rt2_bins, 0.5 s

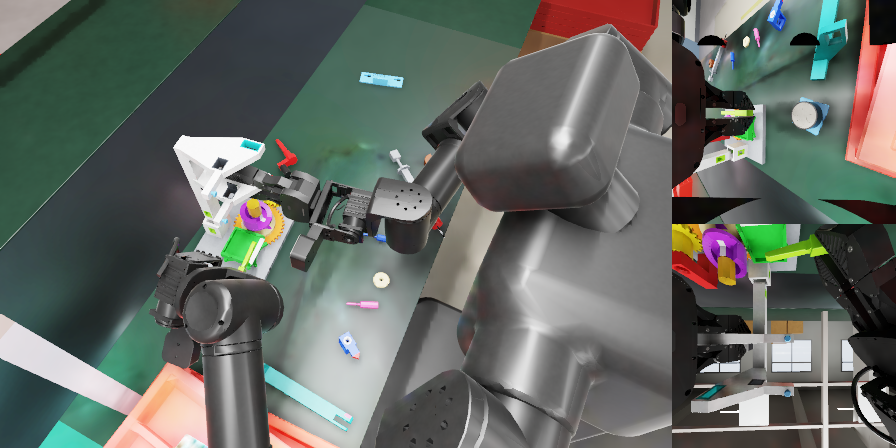R 527 -50 198, 99 13 -1, 1 0 100, 14. L 439 81 81, 7 -53 -84, 99 13 0, 12. Camera 101 321 886, 25 -46 -85, -88 -47 0

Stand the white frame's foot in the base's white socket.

0 126 129 122 127 126 130 255 128 128 128 128 128 128 255
